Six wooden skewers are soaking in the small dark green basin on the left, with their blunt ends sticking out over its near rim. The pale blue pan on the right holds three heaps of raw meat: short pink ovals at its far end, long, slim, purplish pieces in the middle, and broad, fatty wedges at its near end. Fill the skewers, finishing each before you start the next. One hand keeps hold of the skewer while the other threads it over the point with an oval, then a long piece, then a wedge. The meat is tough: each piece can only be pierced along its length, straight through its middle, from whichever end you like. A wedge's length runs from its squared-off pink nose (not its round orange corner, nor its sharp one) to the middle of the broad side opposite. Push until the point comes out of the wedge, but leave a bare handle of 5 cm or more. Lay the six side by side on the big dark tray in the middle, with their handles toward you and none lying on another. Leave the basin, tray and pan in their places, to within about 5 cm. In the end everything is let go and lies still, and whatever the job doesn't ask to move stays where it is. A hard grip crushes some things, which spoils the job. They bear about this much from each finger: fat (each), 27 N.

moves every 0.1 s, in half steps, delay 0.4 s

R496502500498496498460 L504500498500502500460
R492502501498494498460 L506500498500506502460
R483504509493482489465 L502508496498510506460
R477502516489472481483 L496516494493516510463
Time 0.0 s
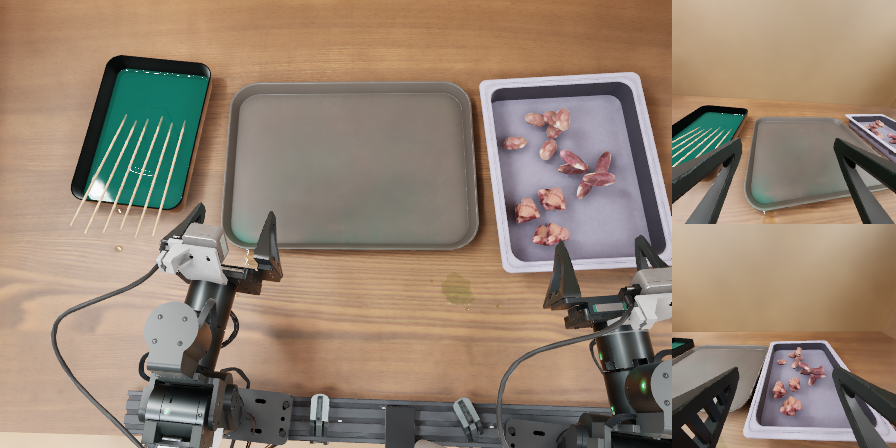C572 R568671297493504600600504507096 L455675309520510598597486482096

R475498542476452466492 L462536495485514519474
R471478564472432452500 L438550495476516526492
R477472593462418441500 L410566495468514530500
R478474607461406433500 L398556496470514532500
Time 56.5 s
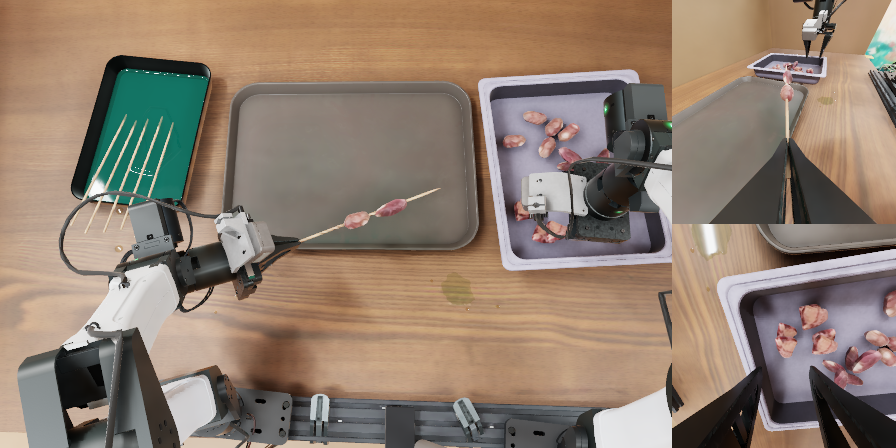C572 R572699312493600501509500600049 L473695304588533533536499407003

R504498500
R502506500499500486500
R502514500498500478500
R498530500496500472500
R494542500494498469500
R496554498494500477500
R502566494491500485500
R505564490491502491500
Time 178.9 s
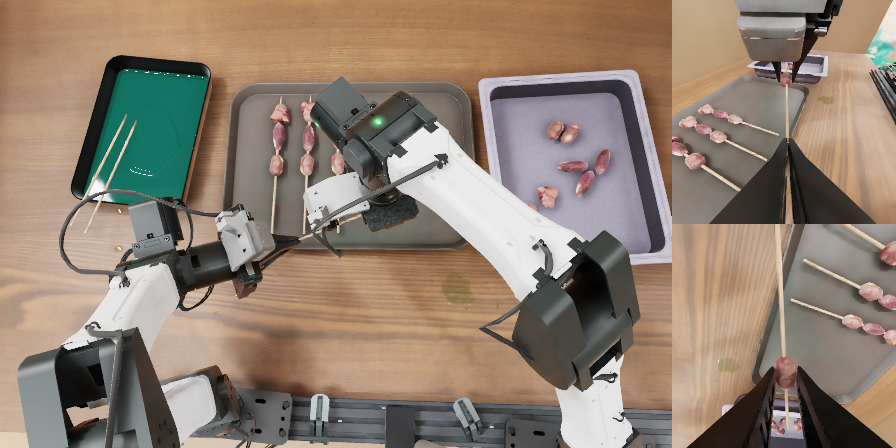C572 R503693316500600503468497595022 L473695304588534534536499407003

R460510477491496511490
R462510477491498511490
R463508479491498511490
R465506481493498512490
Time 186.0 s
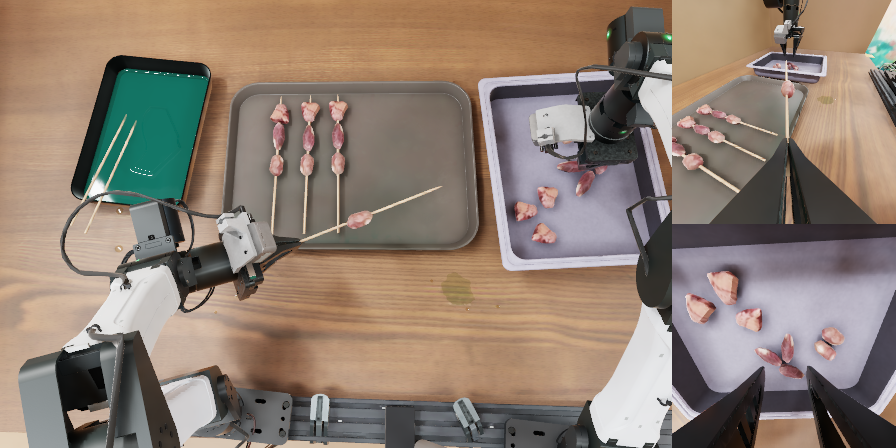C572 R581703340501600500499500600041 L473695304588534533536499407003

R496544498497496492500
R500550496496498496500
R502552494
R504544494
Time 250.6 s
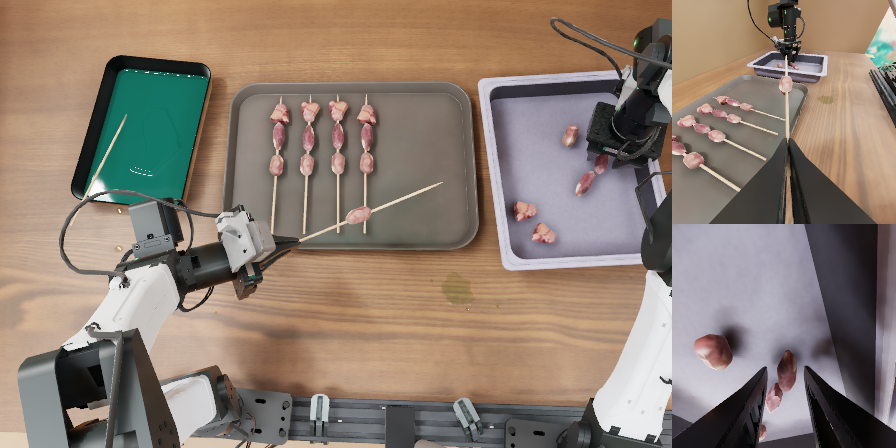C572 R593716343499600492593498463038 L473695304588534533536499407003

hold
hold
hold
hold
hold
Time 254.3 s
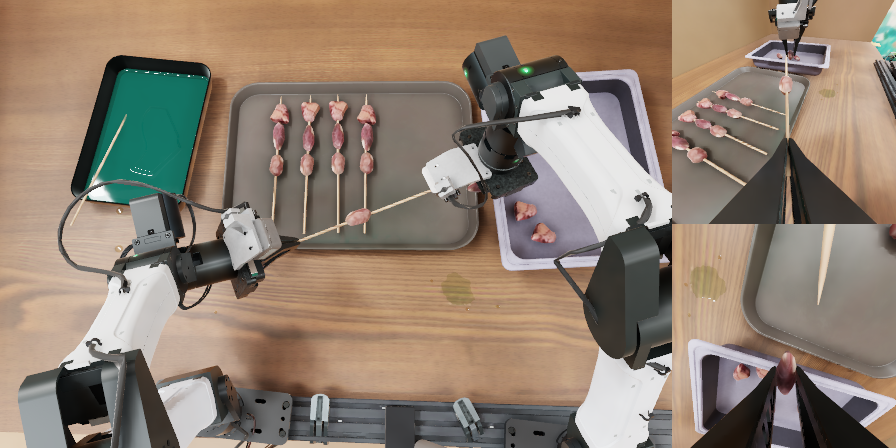C572 R541699326501600496462504592020 L472695304585542533536499407003

R479470508508496505490
R482472505506496504490
R482472505506496504490
R484476505506496502490
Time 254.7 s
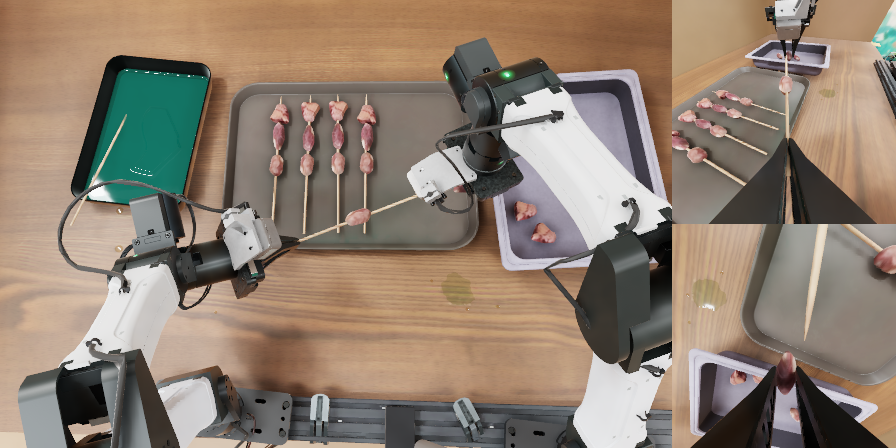C572 R537698326500600498459502591020 L472695304585542533536499407003

R490482503
R496488502
R500490500
R500492500
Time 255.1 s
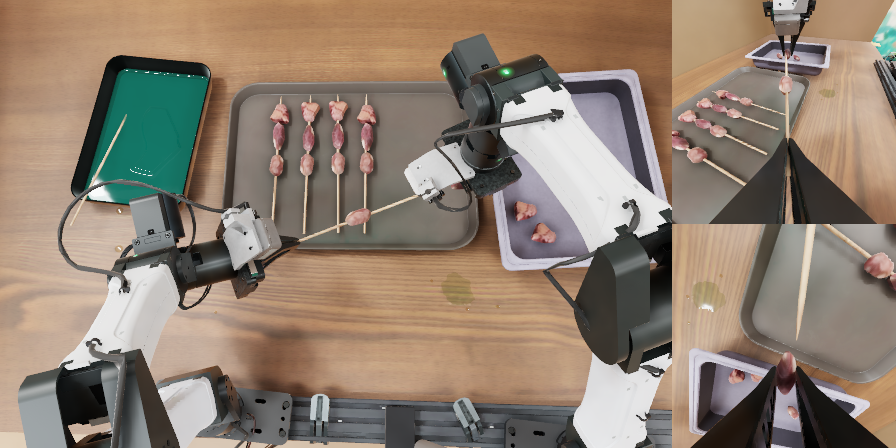C572 R535696327499600499458501591020 L472695304585542533536499407003

R500492500
R500492500
R500492500
R500492500
R500496500
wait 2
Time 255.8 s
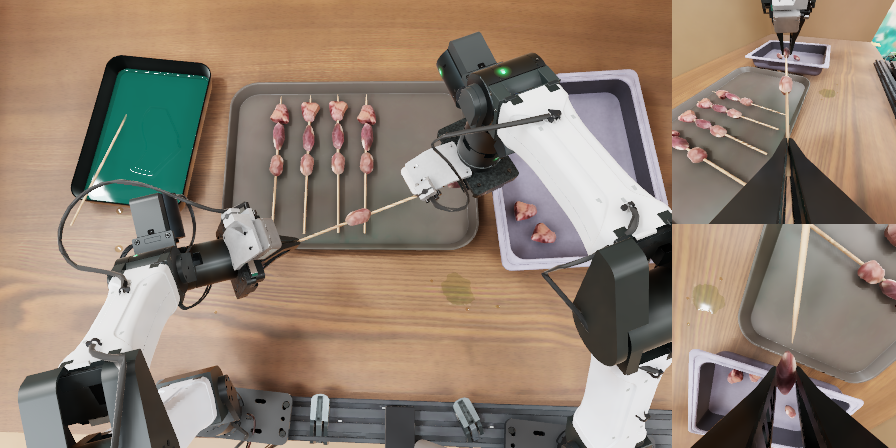C572 R534695327499600500457500590020 L472695304585542533536499407003

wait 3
R500500500
R498500500
R494498500
R492498497
R488500497
R488500497
R484500497500504500490
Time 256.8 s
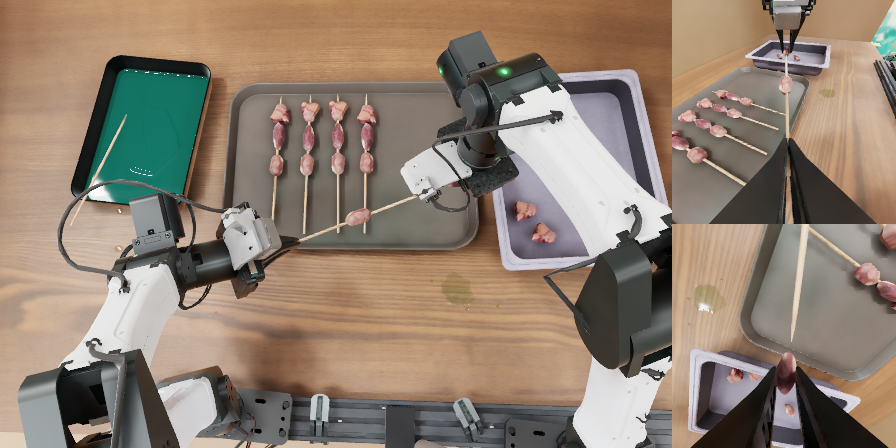C572 R534695327499600501457499590020 L472695304585542533536499407003

R480500494
R465496491500504502490
R453494486
R431496479
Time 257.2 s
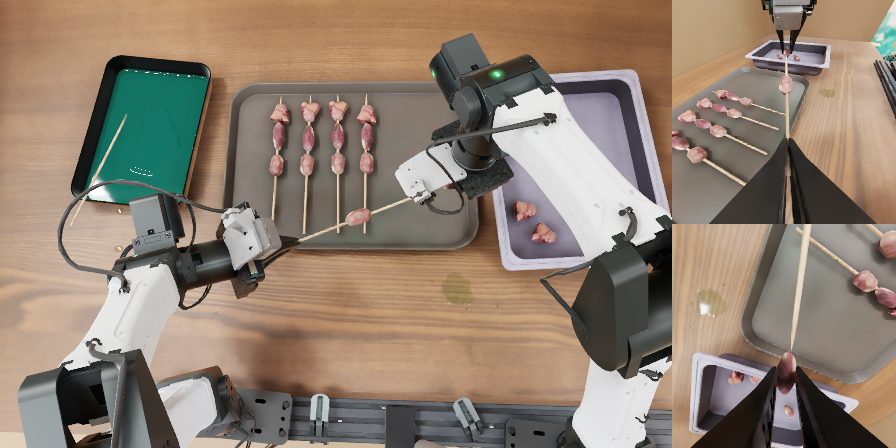C572 R532694326499600500456499590020 L472695304585542533536499407003

R416502472
R408506467
R398510464495502510490 L500506500
R402514465491500513490 L498506500
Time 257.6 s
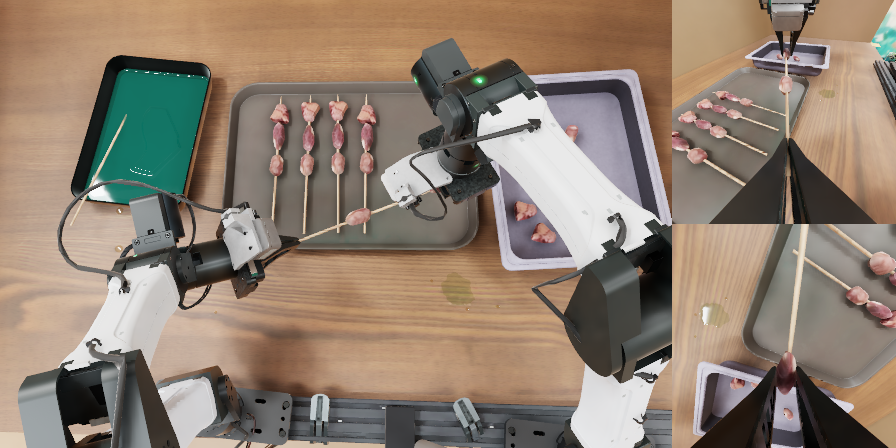C572 R526693324499600501457499590020 L472695304585541533536499407003

R409520463487498517490 L498506500
R420520468485496517490 L500506498
R428520470485494517490 L500504498
R436520473485494517490 L500504498
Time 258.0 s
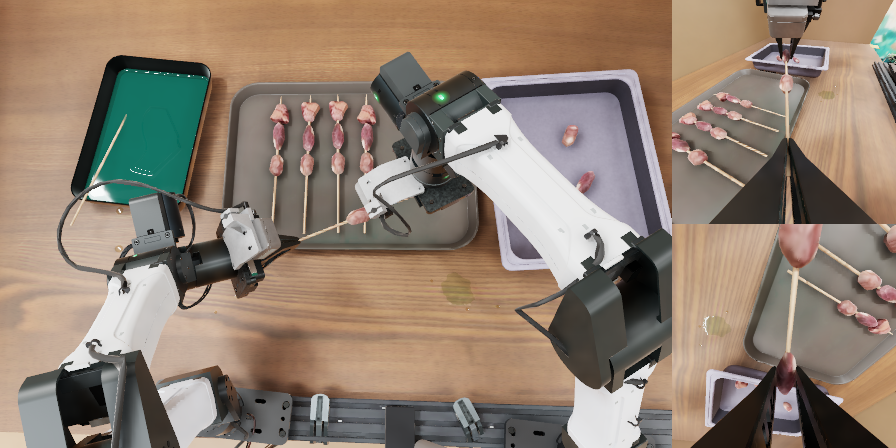C572 R519691322506600506458497591020 L472694304585541533536500407003

R442520474485496517490 L500504498
R446520476485496517490
R450520478485496517490 L500504498
R452520478485496515490 L500504498
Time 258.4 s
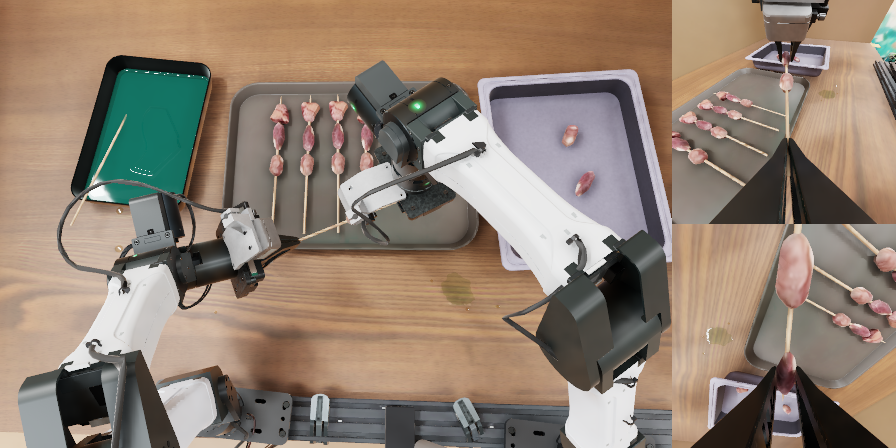C572 R514691320506600507458496591020 L472695304585541533536500407003

R453520478487496515490
R453520478487494515490
R457518479487496515490
R463514481489496515490
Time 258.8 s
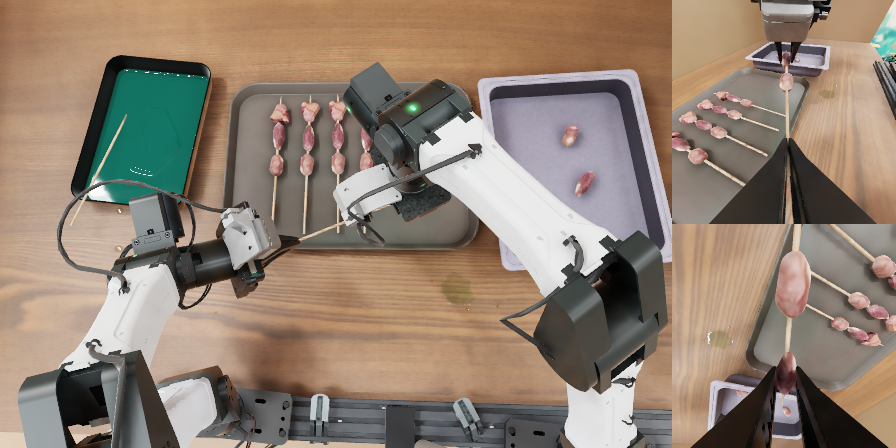C572 R513691320505600506458496591020 L472695304585541533536500407003

R469508482489496513490 L502498498
R475504484491498511490 L504496498
R479502486493498510490 L504496498
R485502489495498508490 L504496496
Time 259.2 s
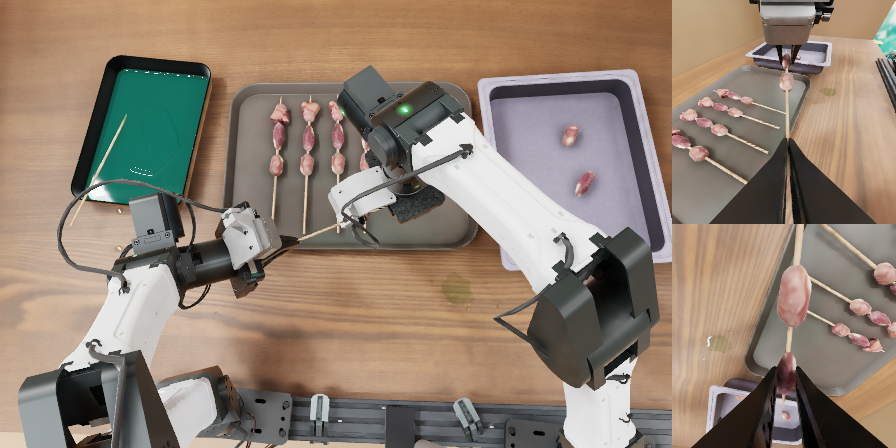C572 R511693319504600504458498591020 L472696304584543533537500407003

R489502491496498506490 L504494496
R490500493 L504494498
R492502493 L504496498
R494502496 L504496498
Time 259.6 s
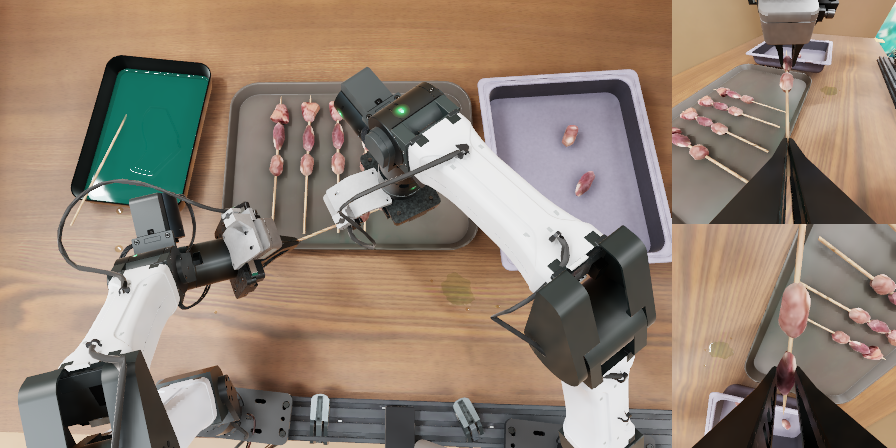C572 R509694318501600502457498590019 L472696304584544533537500407003

L504496498
L504496498
L504494498
L504496498
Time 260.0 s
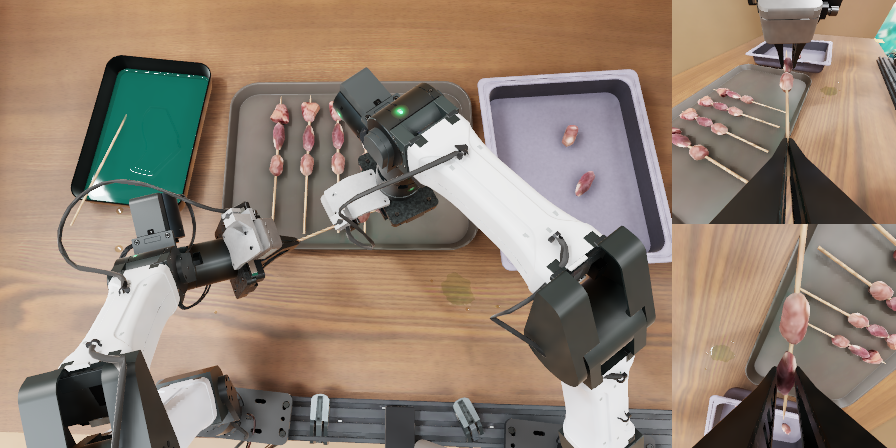C572 R508694317499600501457499590019 L472696304584544533537500407003

L502496498
R504502502 L502496498
R506502502 L502496500
R506502504 L502496500
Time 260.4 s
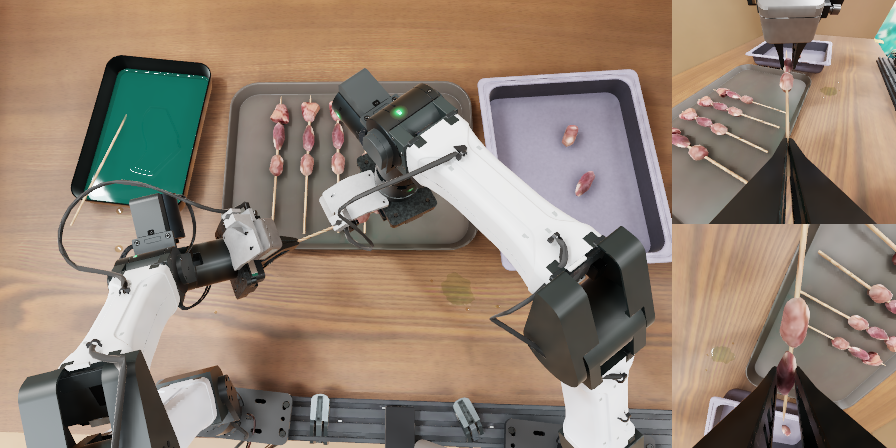C572 R507694317498600500457499590019 L472696304584543533537500407003

R508502505 L502496500
R508500505 L502496500
R508500505502500496522 L502496500
R508502505502500496522 L502496500
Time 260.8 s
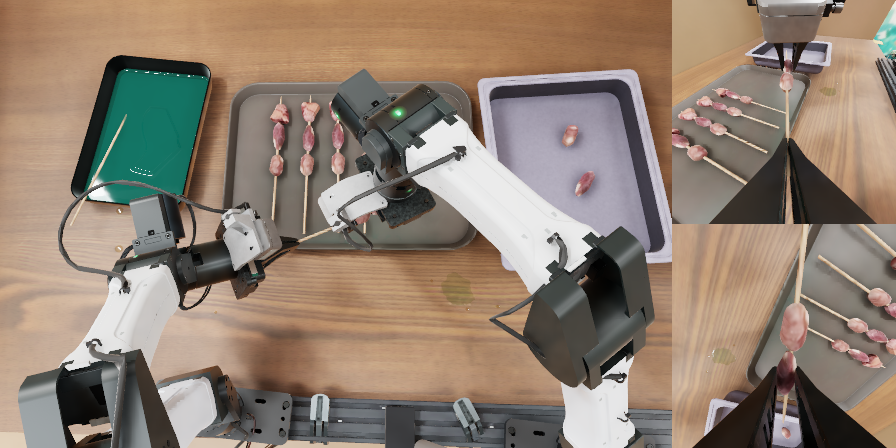C572 R507694316497600499457499590019 L472696304584543533537499407003

R512502507502500496514 L500496500
R533502521507506488500 L492506503500496506498
R540502527509506487500 L490510505499496508498
R536502525509506487500 L490510505499496508498
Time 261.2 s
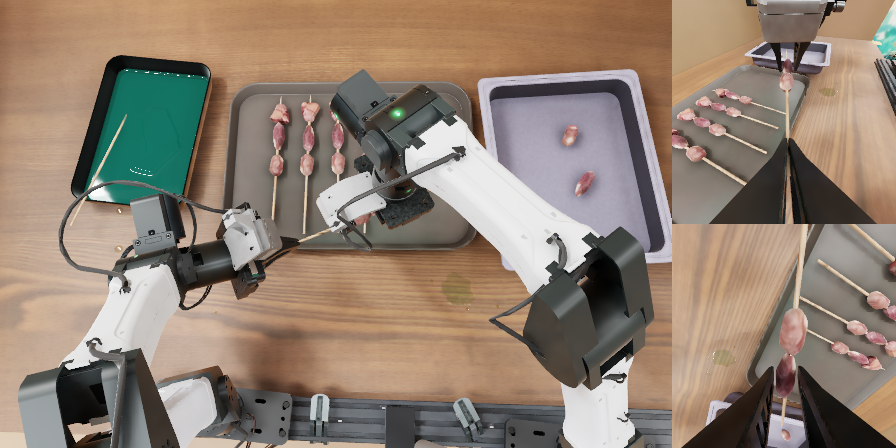C572 R504693315495600498456499590033 L473695304585541532536499407003

R534502523507504486507 L492510503499496508498
R525500516507502490507 L494508504499496508498
R521484512505502492500 L496506502
R519470507
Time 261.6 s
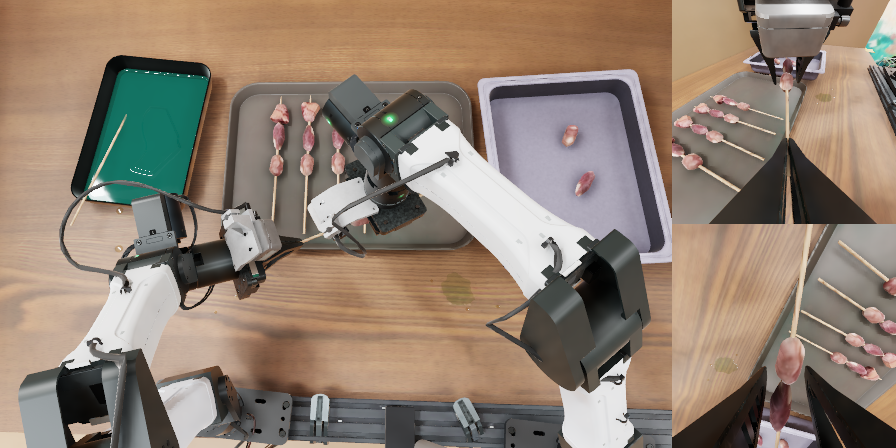C572 R503693314493600497455499589040 L474694303587539531535498406003

R550460508502518496500
R580460506502534496500
R623478495502558494500
R648488481505574492500
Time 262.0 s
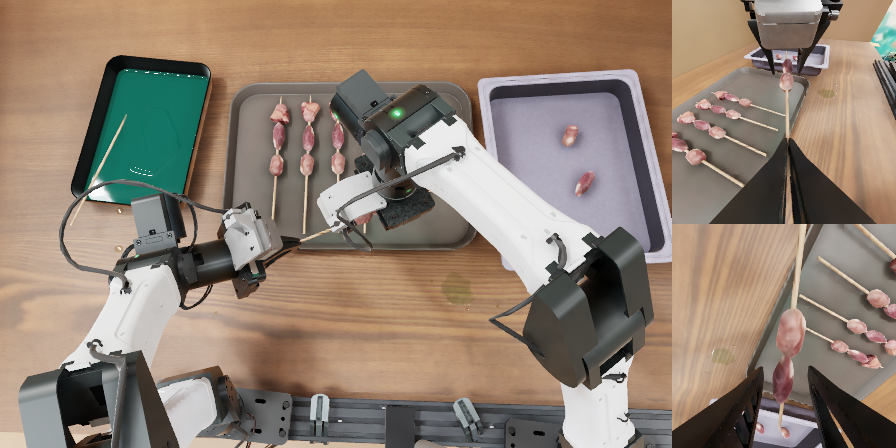C572 R507693316497600500456499590046 L473695304585542532536500407003

R654500480507580492500
R656508478505580492500
R661516472501578490500
R654516478503574492500
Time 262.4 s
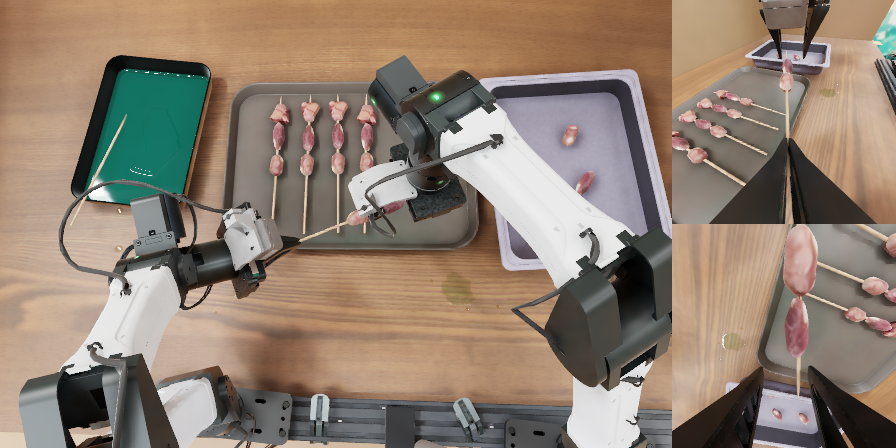C572 R521692317501600498473502596046 L473695304584542533536500407003

R636518478502564494500
R622522479502556494500
R574528482502534496500
R533532486504518498500
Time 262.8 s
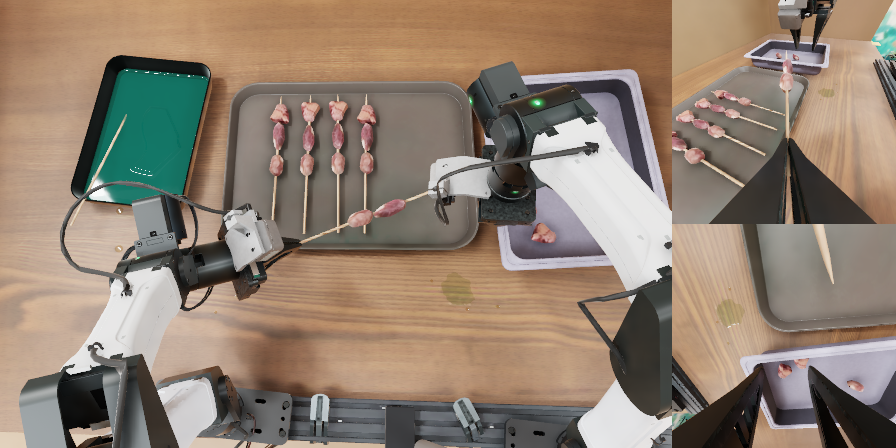C572 R548695315505600497515502599046 L473695303585542532536499407003

R503518488504506500500
R497506488
R497498490
R497496492
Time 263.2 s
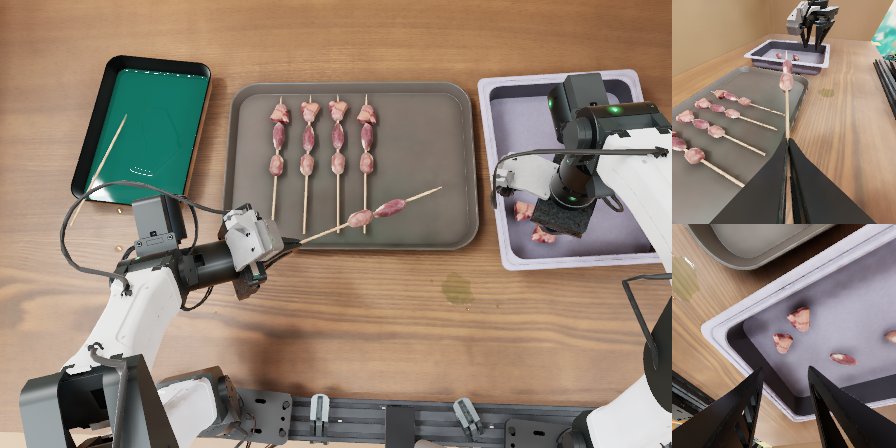C572 R567701314508600495541501591046 L473695303585542532536499407003

R495496490
R495496490
R496494494
R496490498
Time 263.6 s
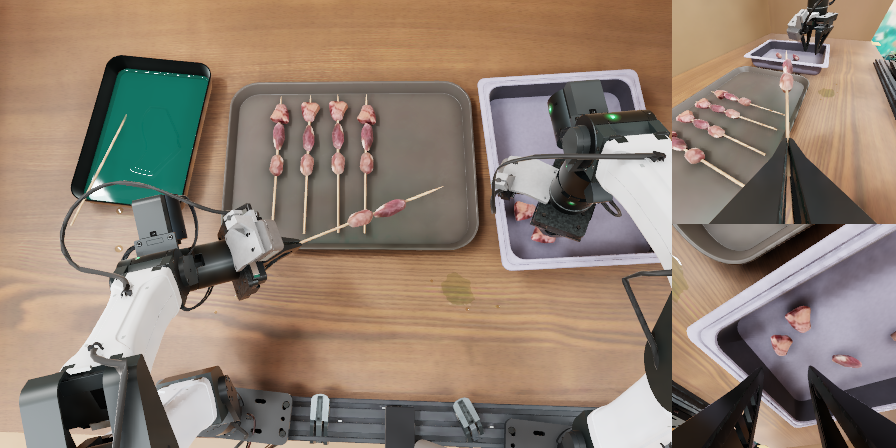C572 R567703314508600496542500591046 L473695303585542532536499407003

R496492500
R496496500
hold
hold
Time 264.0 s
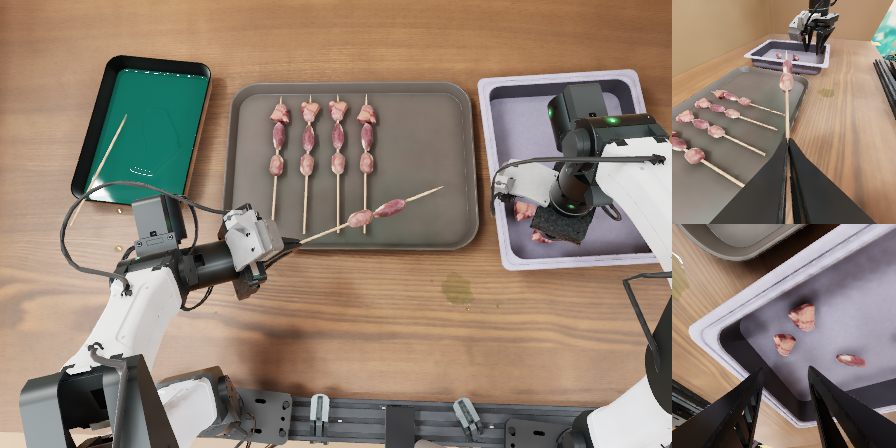C572 R567704313508600496543500590046 L473695303585542532536499407003

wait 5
R498502500
R498504500
R498512498
R498520498
R500534498
R500544498
R502552496
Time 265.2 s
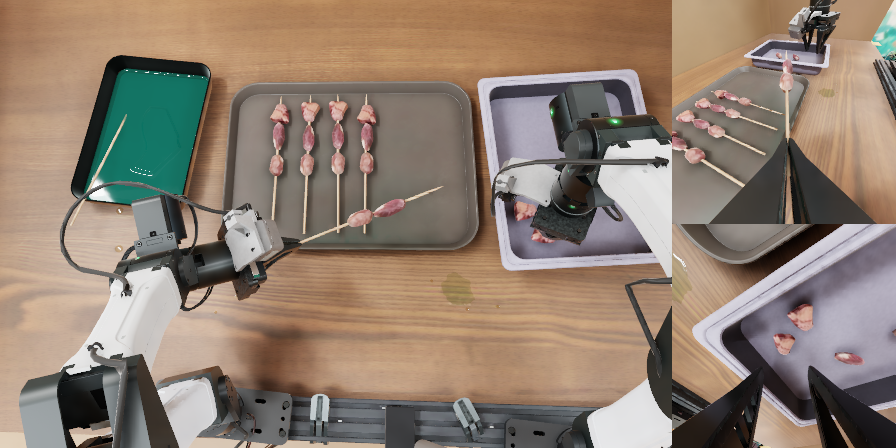C572 R567703313508600497544499590046 L473695303585542532536499407003

R503560492492498499500
R503560492490498499500
R505554490490498499500
R505544492492498499500
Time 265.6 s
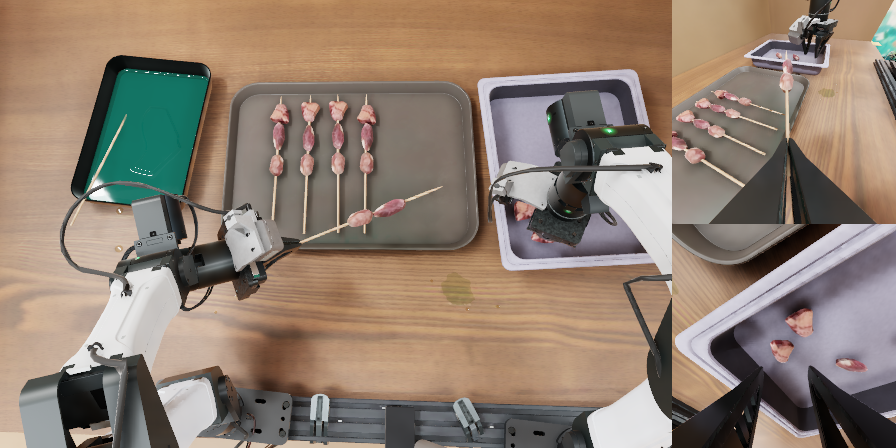C572 R567707313508600500544497590046 L473695303585542532536499407003

R505538492494498500500
R505532492492498499500
R505526492492498499500
R505522492492498499500
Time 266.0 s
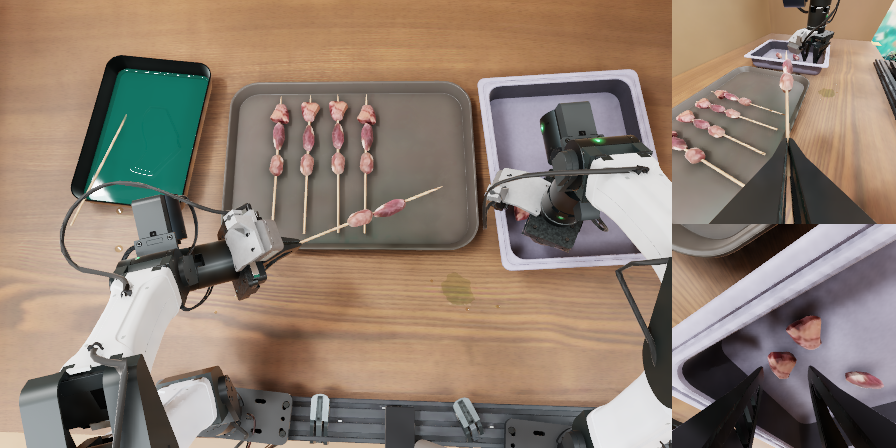C572 R567713313508600500544497590046 L473695303585542532536499407003

R504520494494500500500
R505520492494498500500
R505520492492498499500
R504516494494498500500
